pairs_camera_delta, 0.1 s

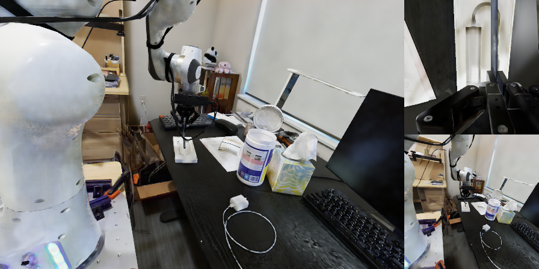R -85 -26 898, -14 89 43, -97 -4 -22, 7. Camera 472, 13 -89 -43

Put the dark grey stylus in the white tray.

position x=-2 y=+7 z=+4 rotation rx=-3.2 ry=+0.1 rz=-0.9 grip=-7
